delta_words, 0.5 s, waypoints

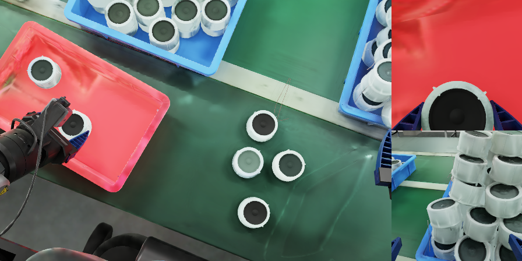R 390 810 114, 7 29 95, 99 5 -9, 102. L -269 1007 175, 40 80 45, 75 -1 -66, 62. Camera 1047, 0 99 16, 100 0 0

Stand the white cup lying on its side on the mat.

L right 2 up 79 tipaway 0 close 15
